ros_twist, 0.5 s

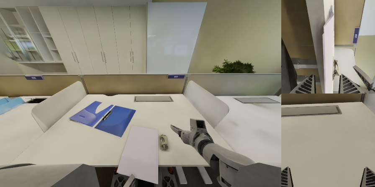R 223 -247 117, 81 -10 -58, -12 -99 0, 119. L 0 73 5, 82 -57 -8, 6 -5 100, 40. Base. Camera -122 26 582, 87 0 -50, 0 -100 0

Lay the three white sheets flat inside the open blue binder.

right_twist: {linear: {x: 0.000, y: 0.000, z: 0.000}, angular: {x: 0.00, y: 0.00, z: 0.00}}
right_gripper: {position: 0.120}
left_twist: {linear: {x: 0.070, y: -0.047, z: -0.001}, angular: {x: 0.00, y: -0.01, z: 0.00}}
left_gripper: {position: 0.005}
cmd_vel: {linear: {x: 0.000, y: 0.000}, angular: {z: 0.000}}
